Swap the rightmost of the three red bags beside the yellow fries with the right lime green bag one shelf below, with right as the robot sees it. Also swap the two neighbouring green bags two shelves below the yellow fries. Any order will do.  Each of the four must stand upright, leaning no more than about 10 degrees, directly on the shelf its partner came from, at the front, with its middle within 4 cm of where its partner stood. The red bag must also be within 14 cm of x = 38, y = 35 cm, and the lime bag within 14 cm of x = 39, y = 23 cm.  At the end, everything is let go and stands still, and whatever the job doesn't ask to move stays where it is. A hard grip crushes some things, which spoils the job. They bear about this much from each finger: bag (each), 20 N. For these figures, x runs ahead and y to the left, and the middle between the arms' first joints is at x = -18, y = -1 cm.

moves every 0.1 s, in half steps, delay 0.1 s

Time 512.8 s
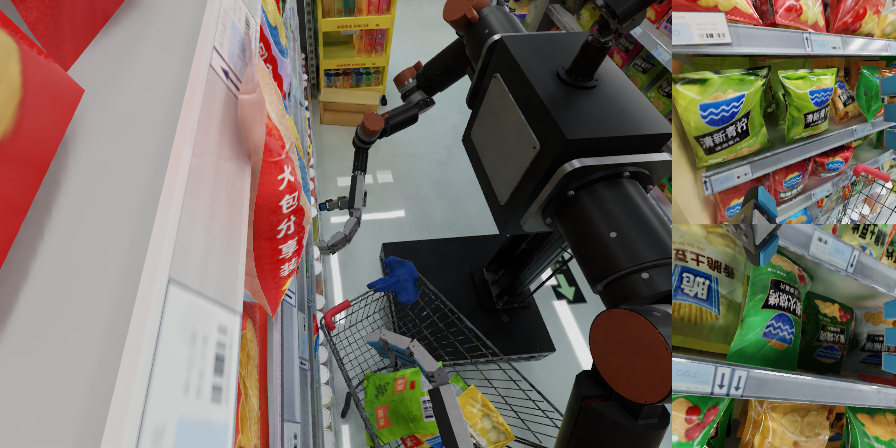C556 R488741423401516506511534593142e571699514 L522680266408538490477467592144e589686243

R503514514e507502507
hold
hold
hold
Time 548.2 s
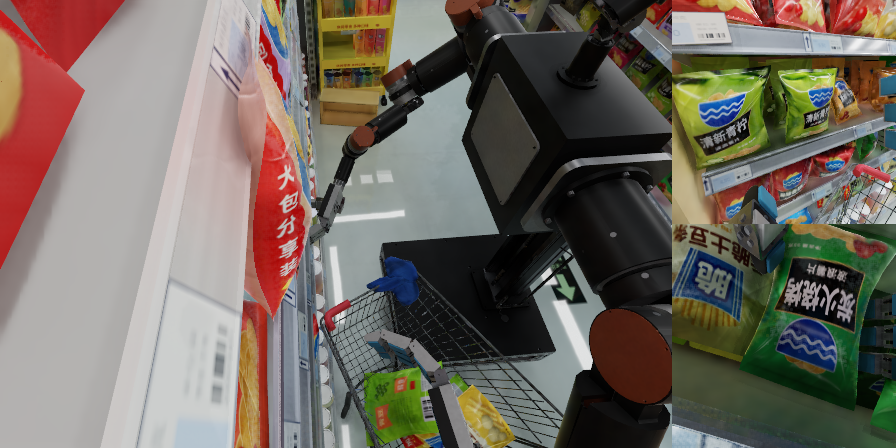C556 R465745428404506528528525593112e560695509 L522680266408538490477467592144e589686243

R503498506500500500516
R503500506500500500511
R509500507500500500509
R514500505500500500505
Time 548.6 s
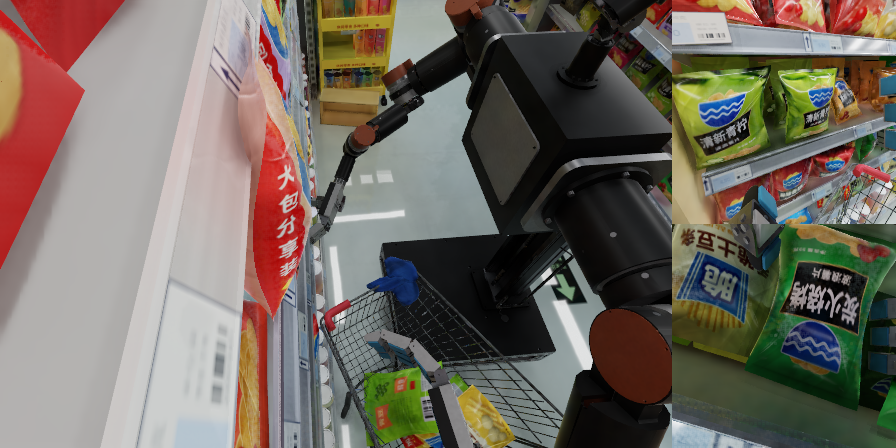C556 R466745429404506528528525593128e561696510 L522680266408538490477467592144e589686243

R520500504
R524500504
R524500504
R524500504
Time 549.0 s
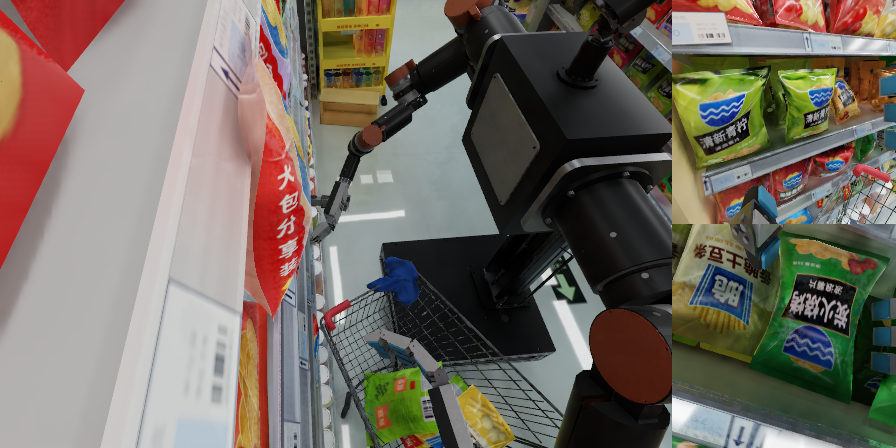C556 R471745430404506528528525593129e564697513 L522680266408538490477467592144e589686243

R524500502498496500500
R524500502496492500500
R524498502496492500505
R524498502496490500505
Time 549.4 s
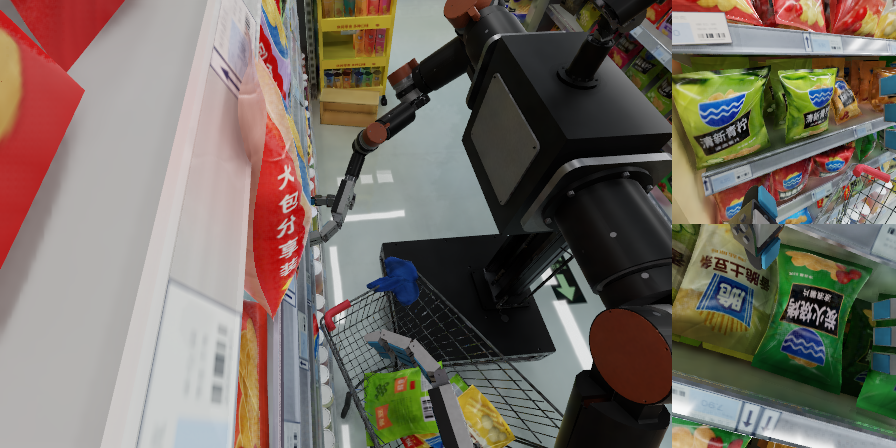C556 R476744430403507523524527593131e567698517 L522680266408538490477467592144e589686243

R524500502496488500505
R522500504496490498500
R512500503
R510498501498496500500
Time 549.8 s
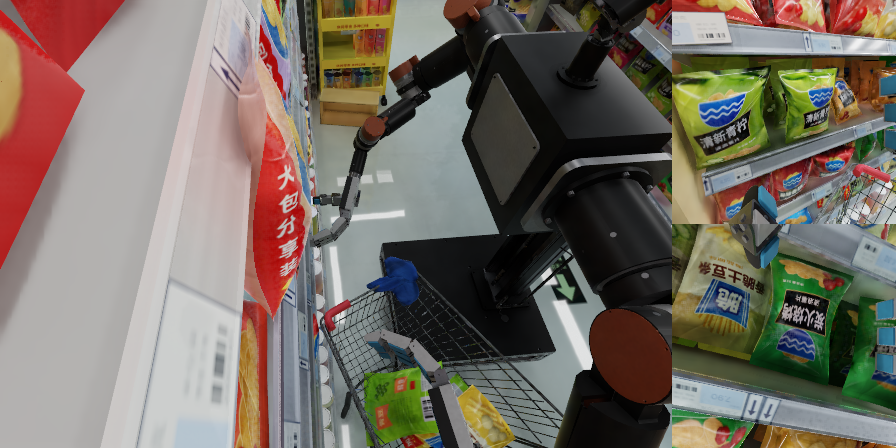C556 R480744430402508516518529594134e568698521 L522680266408538490477467592144e589686243

R516498500496492500500
R514500503496492500500
R512500503498494500505
R514500501498494498505
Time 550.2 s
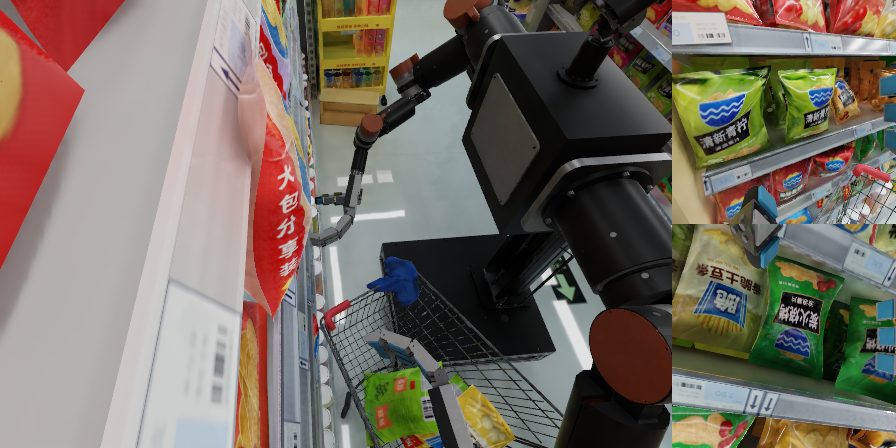C556 R483744430401508510512531594136e568697523 L522680266408538490477467592144e589686243

R514498501
R510498501498496500500
R508498501
R506498503498496500500
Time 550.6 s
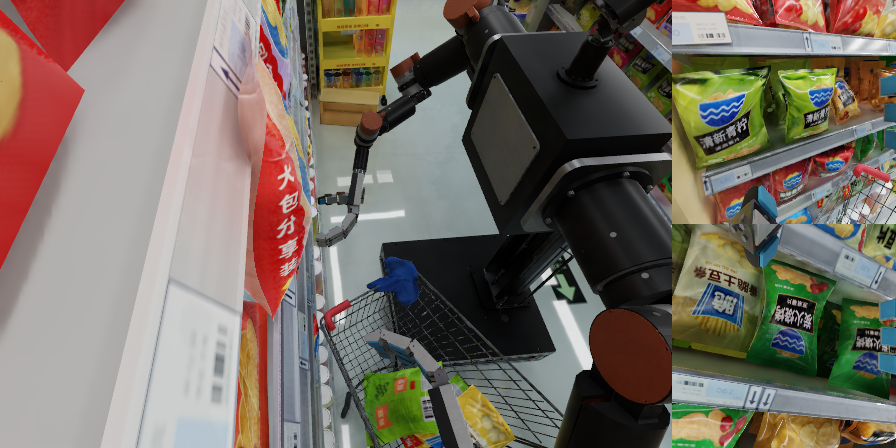C556 R486744430401509507510532594138e569697524 L522680266408538490477467592144e589686243

R508498501
R506498503500496500500
R506496501
R504496500
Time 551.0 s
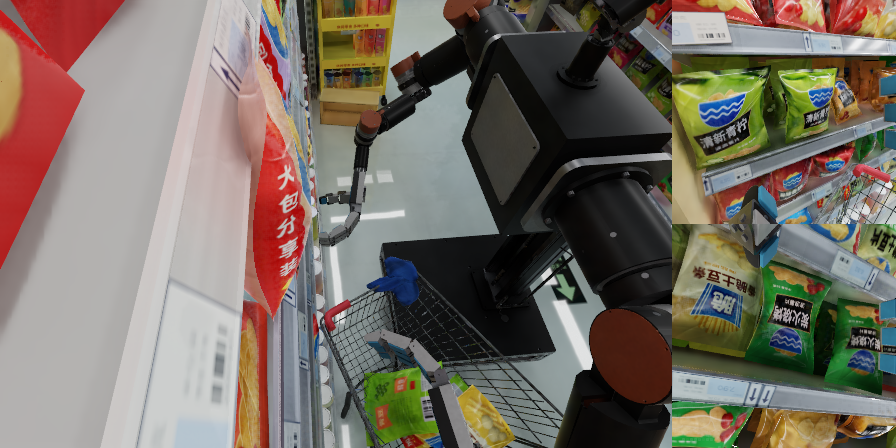C556 R487743430401509504507533594138e569697525 L522680266408538490477467592144e589686243

R508492501498496500500
R512488501498492500500
R508488503
R504492502
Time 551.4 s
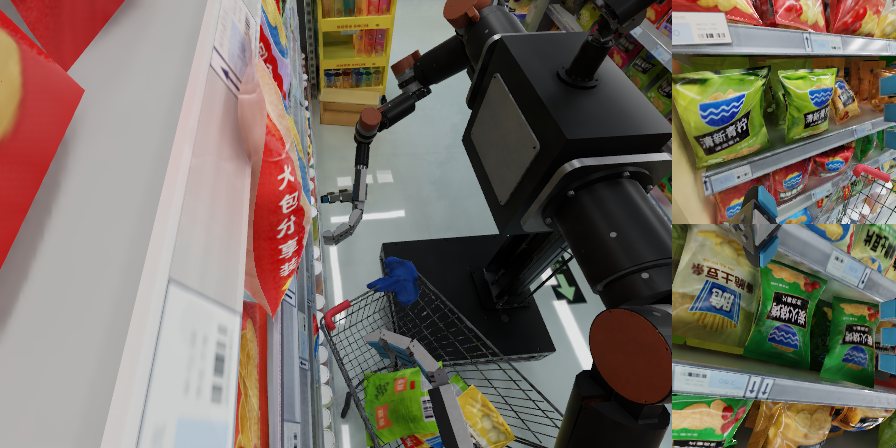C556 R489741430400509500503534594138e569697527 L522680266408538490477467592144e589686243

R502496500
hold
hold
hold
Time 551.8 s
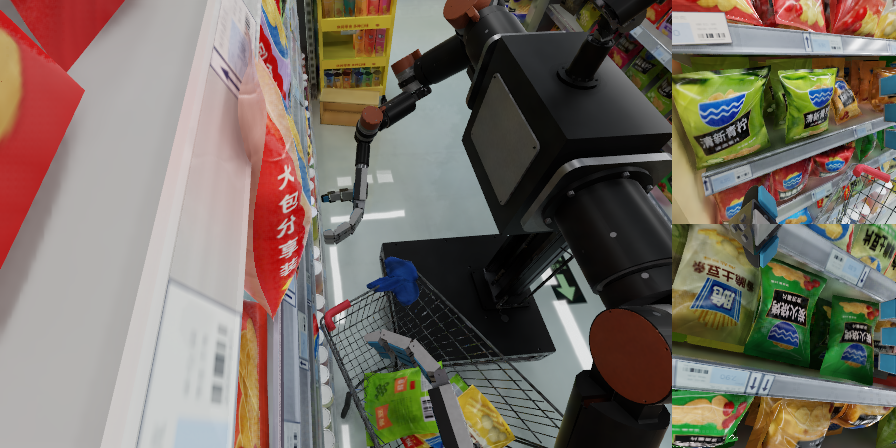C556 R490741430400509500503534594138e569697527 L522680266408538490477467592144e589686244

L491502507e502502502
L469506525497498506500e503506506
L447512547495498514500e507510515
L433518566494498520500e510514519
L430522578492498523500e512514521
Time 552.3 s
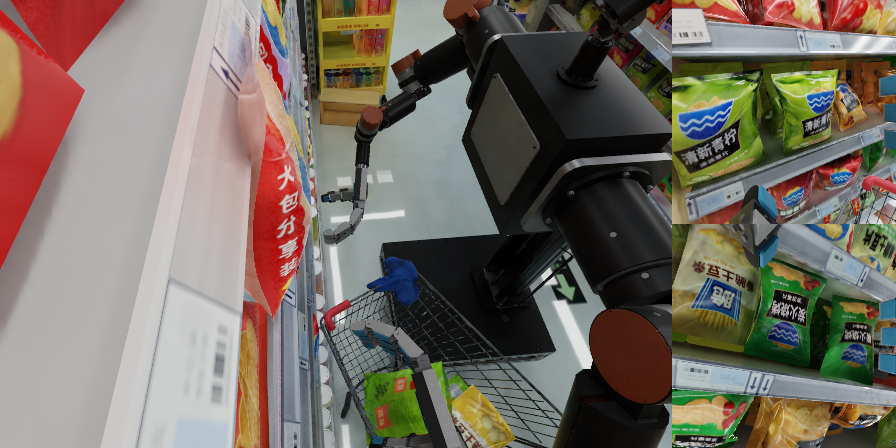C556 R490741430400509500503534594138e569697527 L511682275405528487478468592144e590688246

L438522582488500525500e512514521
L450518580488502525500e510512517
L466512565490502521500e511508515
L482508540495500514500e507506509
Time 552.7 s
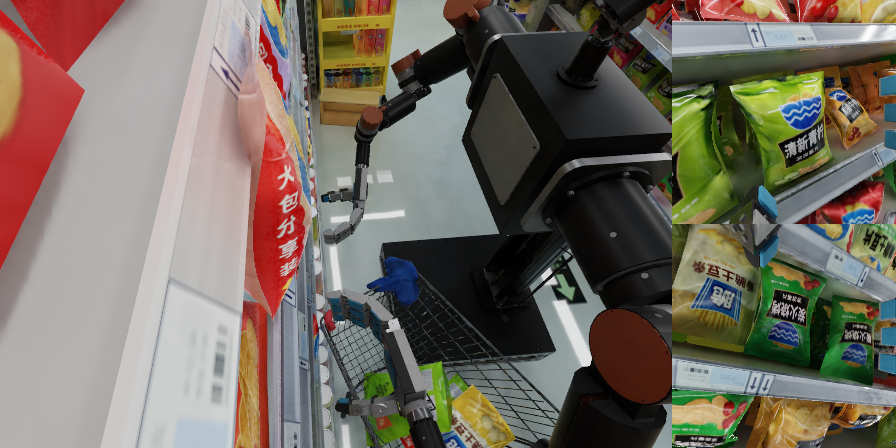C556 R490741430400509500503534594138e569697527 L500685291401508486484473595144e592690249

L494504518e504502504
L500502504
hold
hold
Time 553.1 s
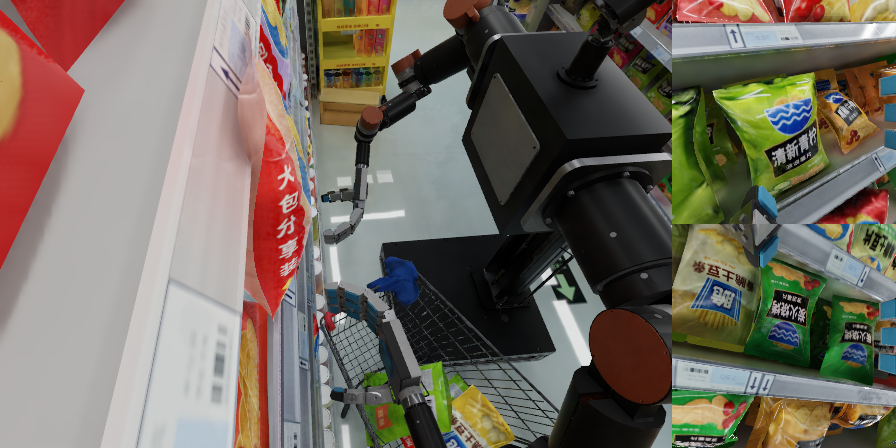C556 R490741430400509500503534594138e569697527 L499686293401506485484473595144e593691250

hold
L498500500500498500500
L494500499500494500500
L486500497500490500500
L480500496500486500500
L478500498500482500500
